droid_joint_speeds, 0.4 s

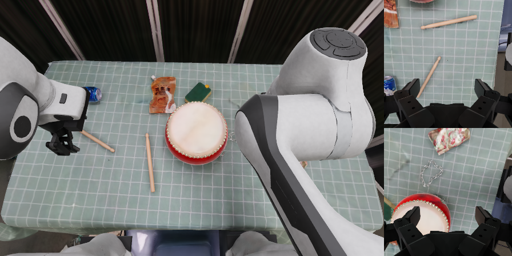R joints 2 -41 2 -154 1 112 42, 327 -230 309, 0 -1 -100, -99 -11 0, 85. L joints 0 -40 2 -154 1 114 47, 331 257 303, 0 -1 -100, -100 3 0, 85. Camera 120 -35 856, 37 -2 -93, -1 -100 1

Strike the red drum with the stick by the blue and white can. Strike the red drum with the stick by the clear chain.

[0.57, 0.31, 0.18, -0.07, 0.14, 0.37, -0.52, 0.00, -0.02, 0.49, 0.23, -0.02, 0.11, 0.54, 0.56, 0.00]
